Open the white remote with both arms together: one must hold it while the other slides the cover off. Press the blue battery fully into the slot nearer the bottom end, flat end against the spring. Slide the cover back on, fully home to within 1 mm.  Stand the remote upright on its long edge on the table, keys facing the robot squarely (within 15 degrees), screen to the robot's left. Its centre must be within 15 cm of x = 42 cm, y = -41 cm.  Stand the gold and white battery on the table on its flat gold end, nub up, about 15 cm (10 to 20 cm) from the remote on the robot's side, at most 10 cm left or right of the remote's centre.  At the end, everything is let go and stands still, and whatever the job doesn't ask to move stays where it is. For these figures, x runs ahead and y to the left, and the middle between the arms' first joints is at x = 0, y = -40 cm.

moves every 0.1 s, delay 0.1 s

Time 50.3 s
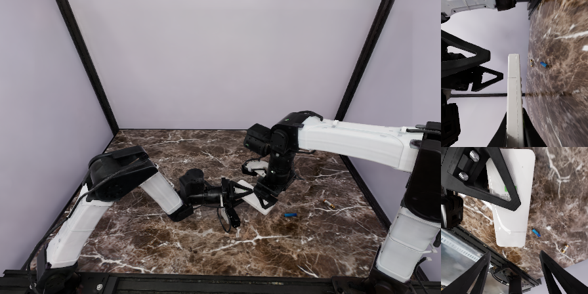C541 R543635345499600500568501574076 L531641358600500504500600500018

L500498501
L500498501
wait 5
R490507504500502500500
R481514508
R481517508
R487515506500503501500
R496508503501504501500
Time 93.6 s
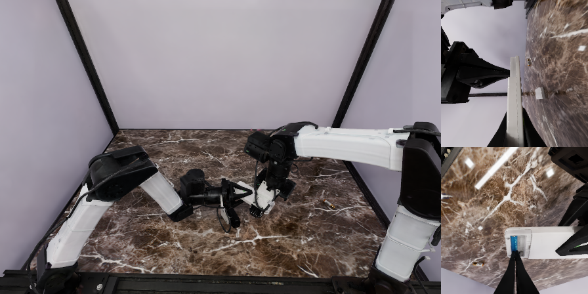C541 R545643349499600503423498563000 L531643358600503505497600498018

R499505498 L500492500
R499504498 L500491500502500497490
R500504498 L500491501502500497490
R500504498 L500491501502500497490
R500504498 L500491500502500497490
R500504498 L500491500502500497490
R500503498 L500491500502500497490
R500503498 L500491500502500497490
R500503498 L500491500502500497490
R500503498 L500491500502500497490
R500503498 L500491500502500497490
R500503498 L500491500502500497490
R500494498 L500491500502500497490
R500484498 L500491500502500497490
R500474499 L500491500502500497490
R501465499 L500492500502500497490
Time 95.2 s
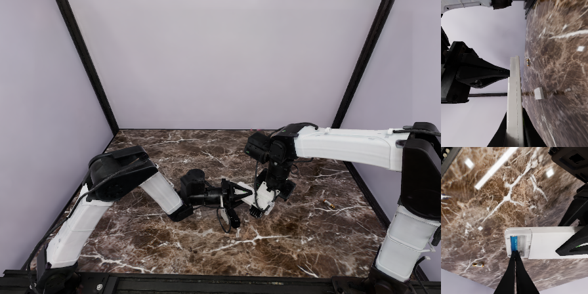C541 R545642349499600502423498563000 L531643358600503504497600498018

R500470499 L500496500
R500479499 L500503500
R500487500 L500510500498500503490
R500489500 L500512500498500504490
R500489500 L500512501498500504490
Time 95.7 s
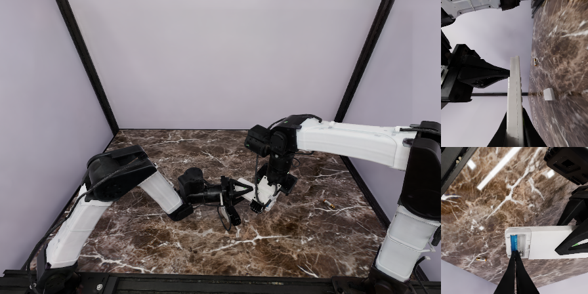C541 R545637349499600501423499563000 L531638358600497504503600501018

R500489500 L500512501498500504490
R500489501 L500512501498500504490
R500491502 L500513501498500504490
R499493502 L500514501497500504490
R499496503 L500516501497500505490
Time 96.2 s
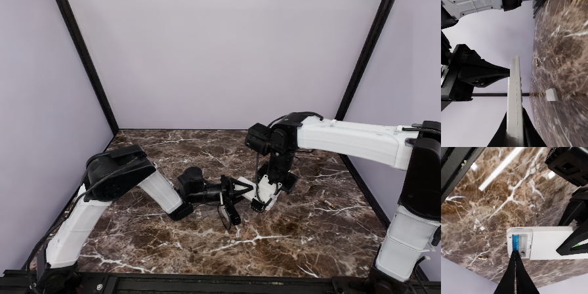C541 R545636348500600500423500563000 L531637358600496504504600502018

R498497503 L500517501497500505490
R498497504 L500516501497500505490
R498497503 L500515501497500505490
R498498503 L500513501498500504490
R499498503 L499511500498500503490
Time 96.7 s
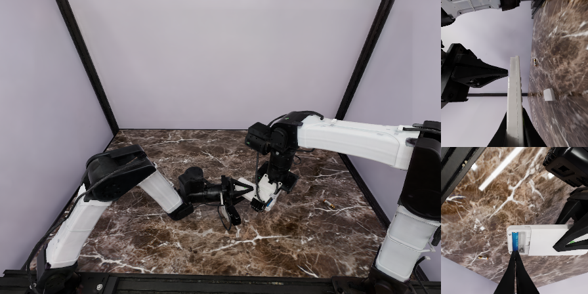C541 R545635348500600500423500563000 L532639358600498504502600501018

R499499502 L499508500
R499499502 L499506500
R499499502 L499505500
R499499502 L499505500
L499505500
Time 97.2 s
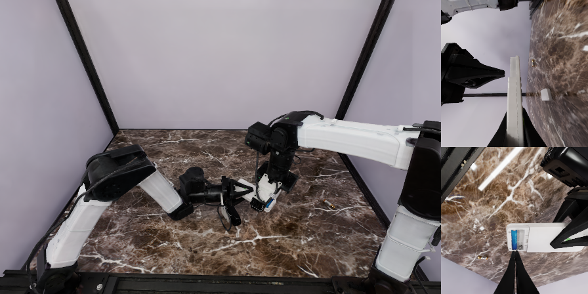C541 R545635348499600500423499563000 L532640358600500504500600500018

L499505500
L499504500
L499502500
hold
hold
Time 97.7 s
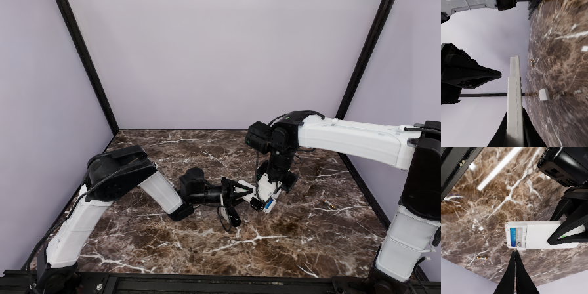C541 R544635349499600501423498563000 L532641358600500504500600499018

hold
R503485504499506499530
R504469507499512499530
R507456515498525500540
R514455519496537498540
R522476519492546496540
R524495518489551495530
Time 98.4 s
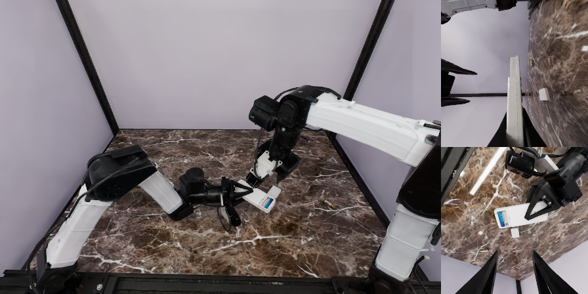C541 R543618356492599509437488577060 L531641358600500504500600499018

R525526515488552495513
R522544517489553496505
R520564520492554497500
R518578523493554498500
R516585527496555500500
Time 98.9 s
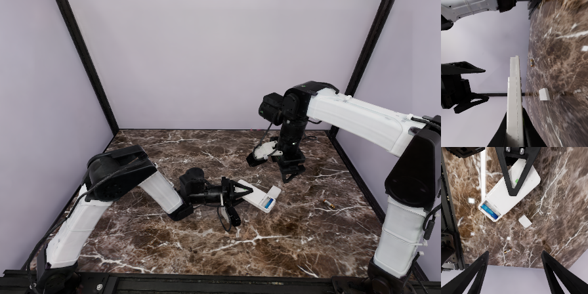C541 R552624362498600503490497599081 L531641358600500504500600499018

R515586531498555501500
R515579532500555501500
R515572531501555502500
R510551523501541502500
R505533513500526501500
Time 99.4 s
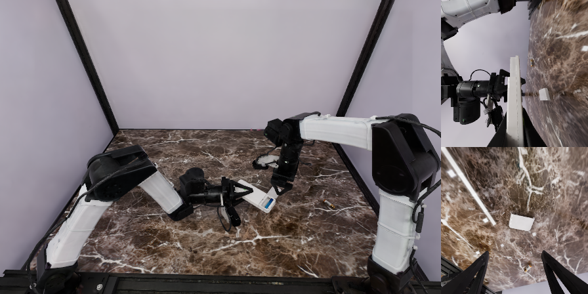C541 R560650371500600501548499587081 L531641358600500504500600499018

R501519506499514501500
R500515500498508500500
R501515497497506499500
R502515496496504499500
R503515495496503499500
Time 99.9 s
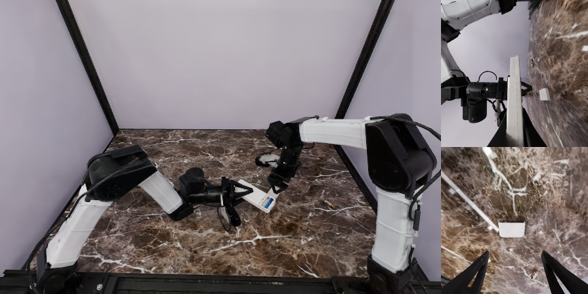C541 R560654374499600504562498579081 L531641358600500504500600499018

R503512494497502499500
R502506495
hold
hold
hold
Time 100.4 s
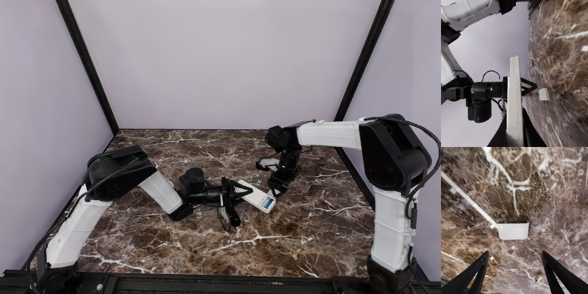C541 R561657373500600501564499577081 L531641358600500504500600499018

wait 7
R496504503
R491509506
R487514509
R484518510
R486516510
R487511509
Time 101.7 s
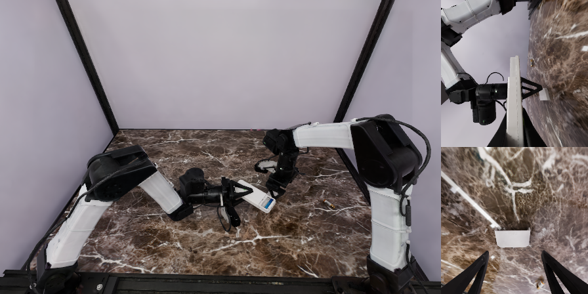C541 R560662374501600499564500577081 L531641358600500504500600499018

R488507507502500501492
R489506505502499501492
R490506503501499501495
R491505503
R491504502
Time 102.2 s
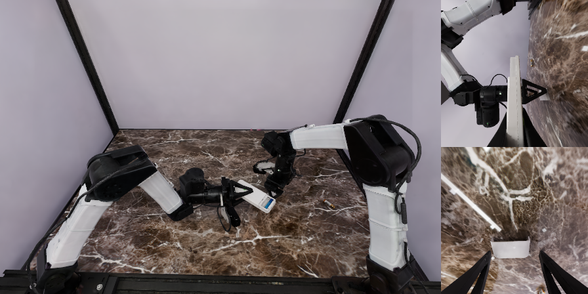C541 R559665375500600500564500576074 L531641358600500504500600499018

R492503501
R493503500
R493503500
R493503500
R494502500
R495500501
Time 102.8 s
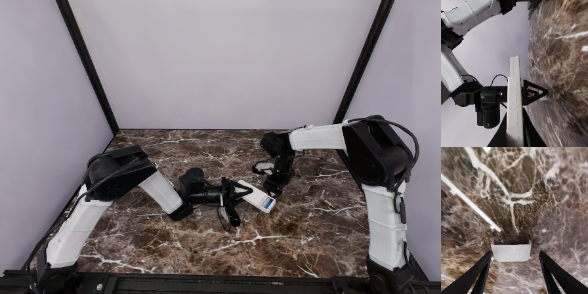C541 R558666375500600500564500577074 L531641358600500504500600499018

R497498502
R498497503
R499498502
hold
hold
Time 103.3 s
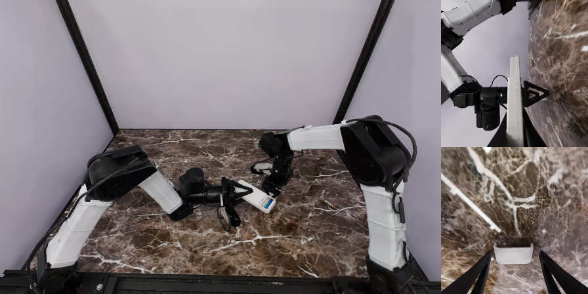C541 R557666376500600501564500577074 L531641358600500504500600499018

hold
R500500500500500500460
R500500500500500500460
R500500500500500500460
R500500500500500500460
R500500500500500500460
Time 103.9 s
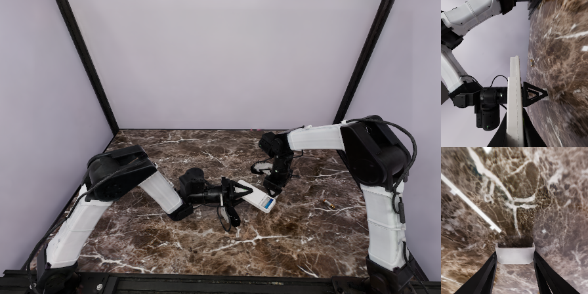C541 R557666376500600501564500577054 L531641358600500504500600499018

R500500500500500500460
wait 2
R500485498
R500470496
R499446485498500501490
R499425473496500502490
R500411458495500503490
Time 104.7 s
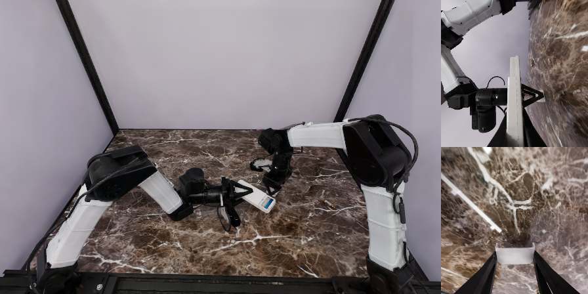C541 R556660376499600501564500577054 L531641358600500504500600499018

R501406449493500504490
R499430434491500503490
R496456422488500502490
R488487423489500500490
R481507430490501498490
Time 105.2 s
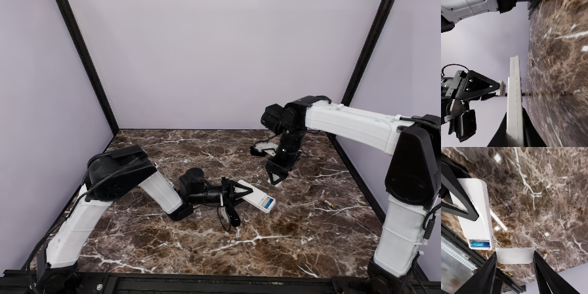C541 R550632360491600500562506579054 L531641358600500504500600499018

R486518453493503498490
R493520474495504498490
R502513490498505499490
R504506498499504500490
R505504498
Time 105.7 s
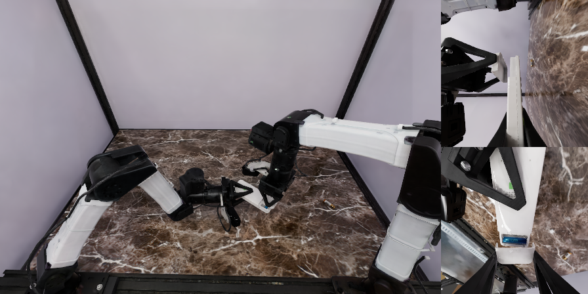C541 R544635346493599492561510578054 L531641358600500504500600499018

R507504497
R507504497
R507504496
R506502497
R505500498
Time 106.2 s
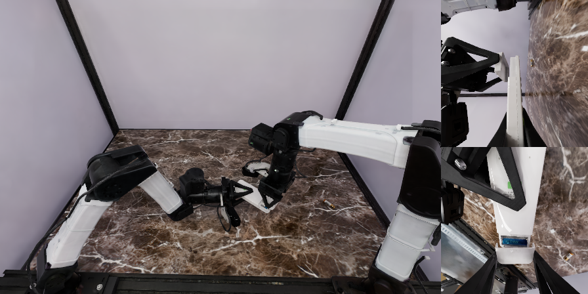C541 R544637345494599491562511578054 L531641358600500504500600499018

R503498500
R502497500
R501498501
R500499500
hold
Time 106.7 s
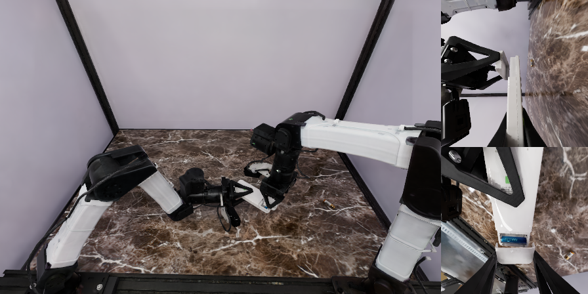C541 R545637345493599491563511577054 L531641358600500504500600499018

hold
R499506500499501501490
R499512501497501501490
R499512501497501501490
R499509501
R498507501
R498507500
R499507499
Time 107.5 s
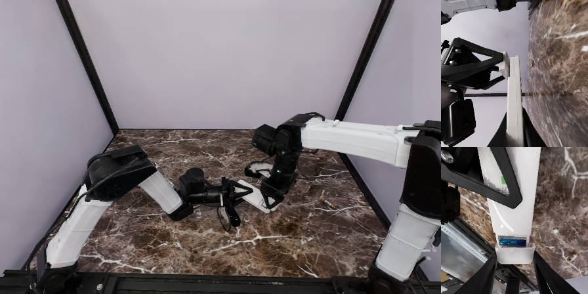C541 R545638345491599490564513576054 L531641358600500504500600499018

R499506499
R500506499
R500505500
R500505500
R500504500
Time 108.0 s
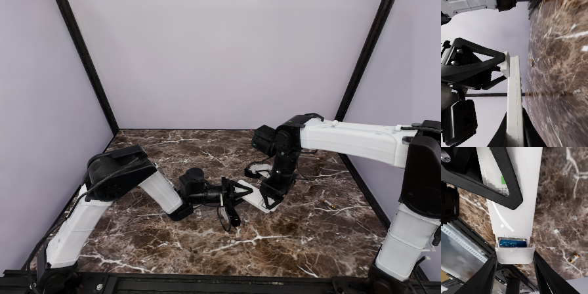C541 R545639345492599489564514576054 L531641358600500504500600499018

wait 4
R497499496
R494499492
R495499492
R496499494
R496499496
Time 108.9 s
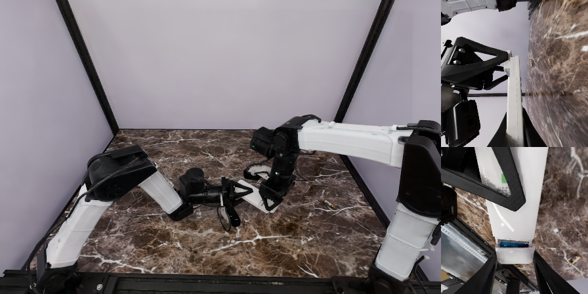C541 R545640345492599489563514576054 L531641358600500504500600499018

R497499497
R497500497
R497501497
R498502497502501500490
R498502498503501499490
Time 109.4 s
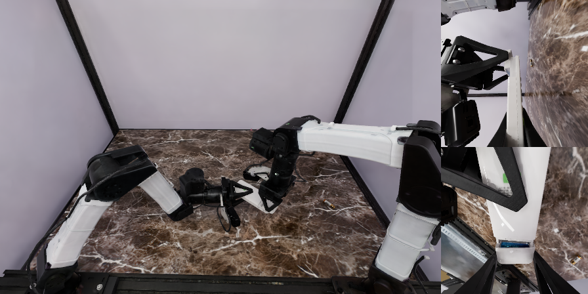C541 R544640344492599489564514576054 L531641358600501504499600499018

R499502499505500497490
R500500501508500495490 L501496501
R500499501507500496490 L501495501
R501498501506501497490 L501495501
R501498501504501499490 L501495501
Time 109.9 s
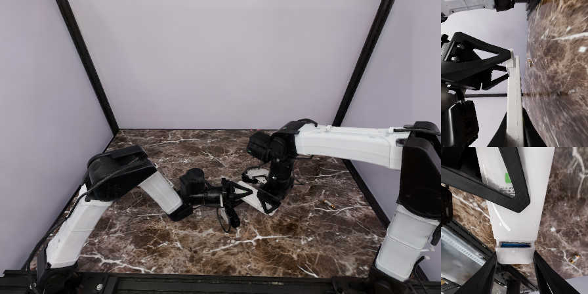C541 R544642344496600492564509577054 L531642358600502503498600498018

R501497501503501499490 L501495501
R501497501503501499490 L501495501
R501497501 L501495501
R501497501 L501495501
R501497500 L501495501
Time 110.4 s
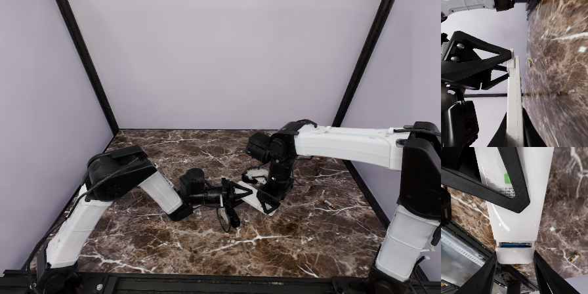C541 R544642344497600493564507576054 L531642358600502503498600498018

R501498500 L501496501
L501497501
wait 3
R500501502501499499490
R500502503503499499490
R499502504503499499490
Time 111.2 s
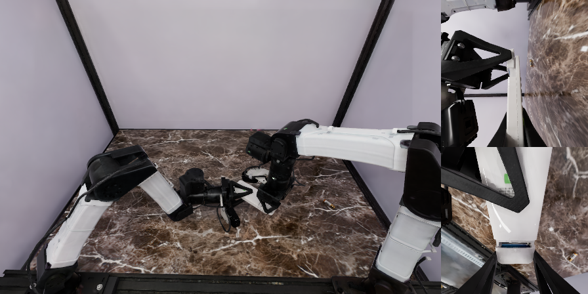C541 R544641344497600495565506576054 L531641358600501504499600499018

R498502505
R496502505
R494502506
R492502508
R489501510
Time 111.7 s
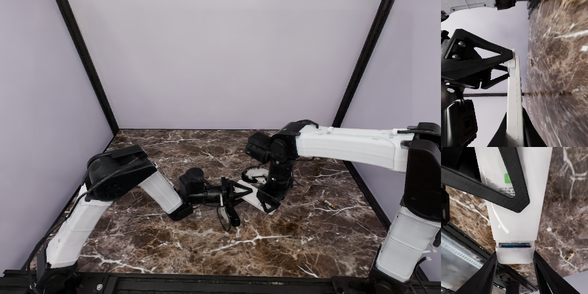C541 R544641344498600498564503577054 L531641358600501504499600499018

R486501511
R485501512
R488501508
R490501507 L500500498
R490501506 L501500497
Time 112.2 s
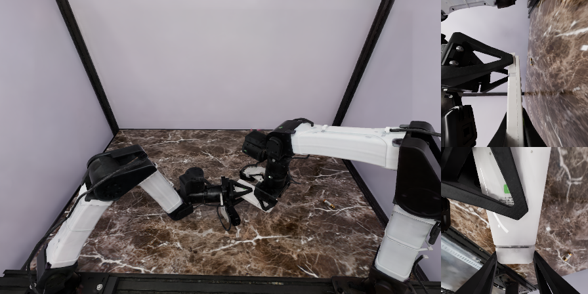C541 R543641346499600498564502577054 L531641359600501505499600499018

R490501506 L501500497
R490501505 L501500497
R490501506 L501500498
R490501505 L500500498
R491501505
R493501504 L500500498
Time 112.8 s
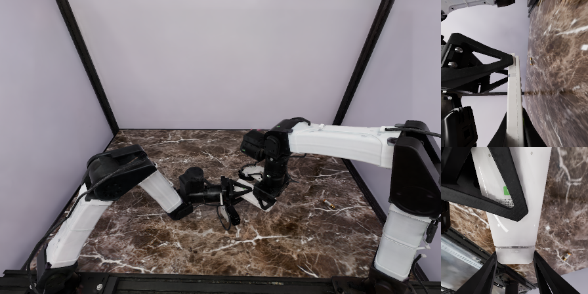C541 R542641347500600497564502577054 L531641359600501505499600499018

R494501503 L501499497
R495500502 L501499497
R495500502 L501499497
R495500502 L501499497
R495500502 L501499497
R495500502 L500499498
R496500501 L500499498
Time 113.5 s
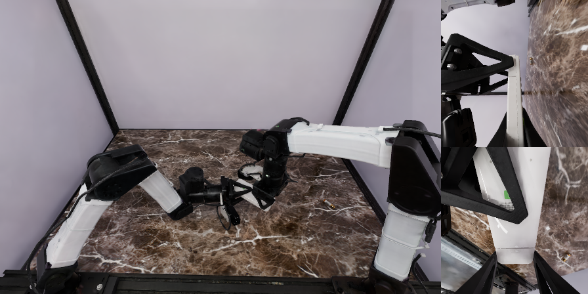C541 R541641348500600498564502577054 L531641359600501505499600498018

R497500500 L500499498
R497500500 L500499498
R497500500 L500499498
R497500500 L500499498
R497500501 L500499498
R497500501 L500499498
R497500501 L500499498
R497500501 L500499498
R497500501
R498500501
R497500501499498501490
R497500501499496502490
R497500501499496502490
R497500501499497502490
R497499501
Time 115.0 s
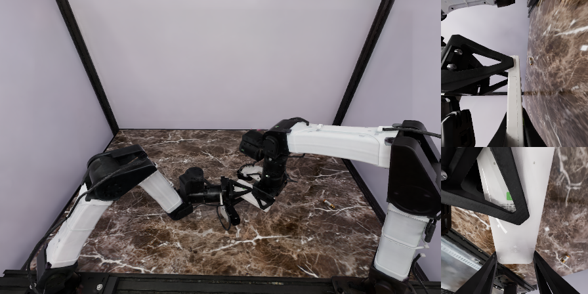C541 R541642348500600498563502578054 L531642359600501505499600498018

R497499501
R497499501
R497499501
R497499501 L501498499
R497498502 L501498500
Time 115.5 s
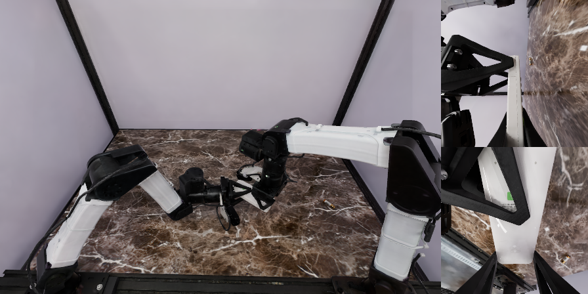C541 R541642348500600497562502579054 L531642359600501505499600498018

R498498502 L501497500
R498498501 L501498500
R498498501 L501498500
R498498501 L501498500
R498498501 L501498500
R506497496500500502527 L501498500
R514495490500500502527 L501498500
R518482487500500502525 L501498500
R534468479499500495500 L498511508497497504490
R543453476498501491500 L494522517493494508490
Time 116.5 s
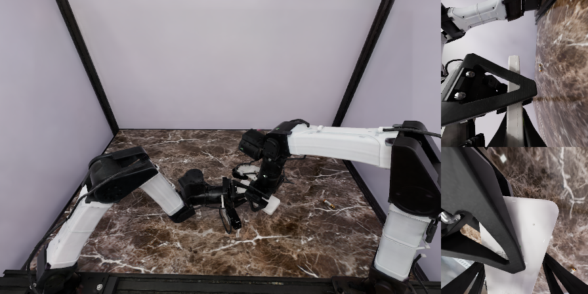C541 R536641349488599499560508580079 L533635353600492498508600505018

R548448475497501488500 L493524520493493509490
R558466481495503485492 L494524518493493509490
R568487487493504482492 L496524513493495509490
R588511495490506478479 L495523513486495511490
R601525499488507474484 L491520514480495512490
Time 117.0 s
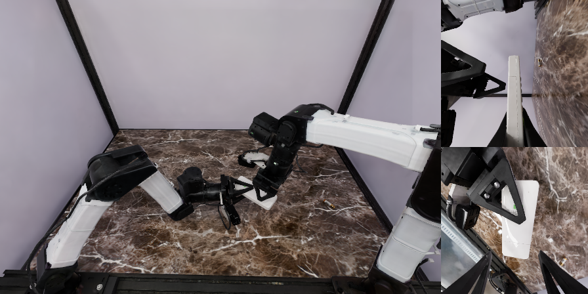C541 R541630349485599501561508579070 L531637358600494503506600504018

R608532499486507473475 L483516524470492514490
R607530500486506473485 L476510532462490514490
R603530500486504474490 L472510536456488515490
R601532499485503474500 L470516535451488517490
R599534497484503474500 L471524533448488518490
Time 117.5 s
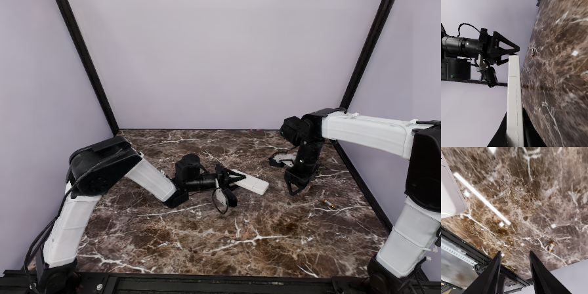C541 R568641358497600493572507569043 L525637370598510514494597475017

R598533496483503475500 L473524532447488518490
R595532494482502475500 L474520531447488517490
R593533492481502476500 L473518529447488517490
R570520484483500479500 L473520524446489517490
R548504478486498483500 L473523518445490516490
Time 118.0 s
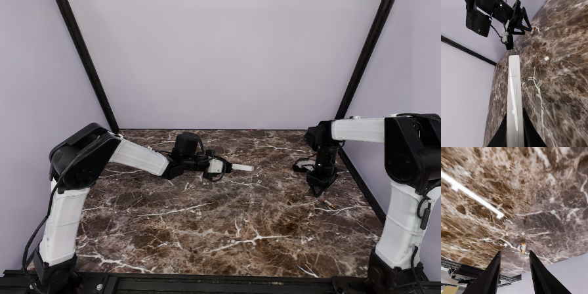C541 R596658367509598483579503561043 L516640389590537522488570429017

R529488475489496486500 L477536509444490516490
R521483473489496488500 L480555501442491517490
R520483472489497488500 L484570490445493516490
R520483471489497488500 L486571481450495514490
R519483471489498489500 L489556475463497509490
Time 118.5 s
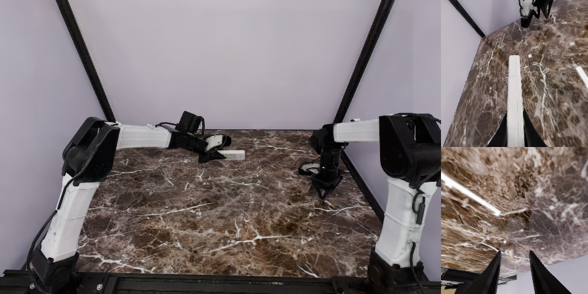C541 R601662368514597481579501562043 L509645403579559514495529404018

R516484471489498491500 L495537476474500505490
R513485472489499493500 L499524479482501501490
R510489475490499495500 L502520483487502499490
R506493477490500496500 L503521484488503498490
R504497481491500498500 L503524484489503498490
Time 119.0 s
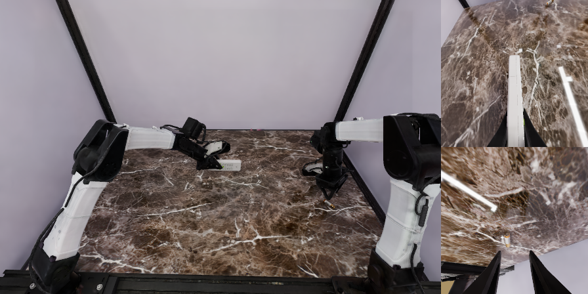C541 R605658365521595479578497563043 L506655401574567506498511401018

R502499485493500499500 L504522484489503498490
R500501490495500500500 L503519485490503498490
R499502494 L503516485490503498490
R499502497 L503515485490503498490
R499503499 L503515485490503498490
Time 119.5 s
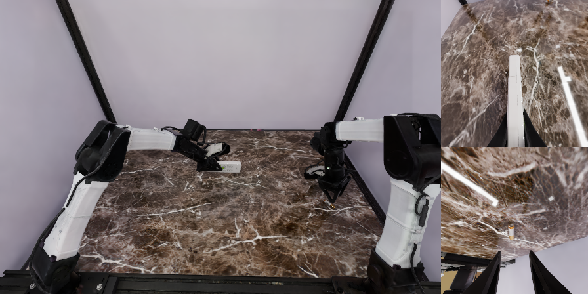C541 R606657361523593473577499563043 L506657401573568505498510401018

R499503500 L503515485490503498490
R499503500 L503514486491503498490
R499503501 L502509488493503498490
R499502501 L501503491496502499490
R499502502 L501499494
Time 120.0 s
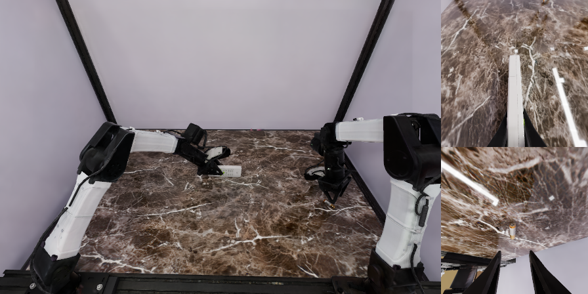C541 R606657361523593472577500563043 L507661398575567499496503400018

R499502502 L499500496
R499502502 L499500497
R499502502 L499500498
R499502502
R499502502
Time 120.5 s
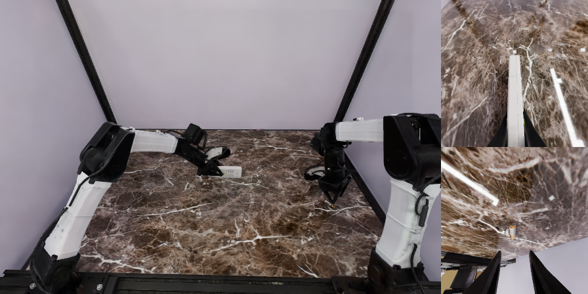C541 R606657361523593472577500563043 L507661397575566498496501400018

R499501502
hold
hold
hold
L500498501
